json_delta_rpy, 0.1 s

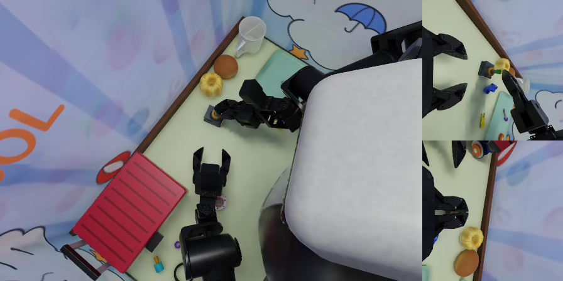R 336 -144 118, 75 15 -65, 18 -98 -2, 0. L 273 -28 79, 40 -71 -57, -87 -49 0, 60. Camera 200 85 871, 12 -17 -98, -82 -58 0

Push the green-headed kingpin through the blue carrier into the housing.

{"right": {"position": {"x": -0.1, "y": 0.1, "z": -3.8}}, "left": {"grip": 0.65}}
